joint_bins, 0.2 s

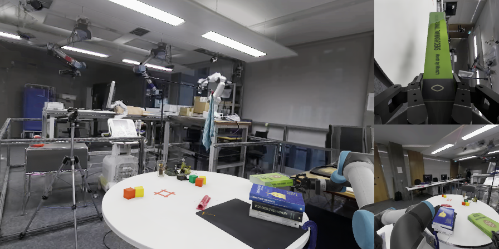R joints -248 -18 42 -73 -7 140, 663 -613 100, 89 45 -9, 8 4 100, 42. Camera 74 917 530, 74 -67 -6, -66 -75 7

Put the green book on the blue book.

128 125 131 136 130 120 9
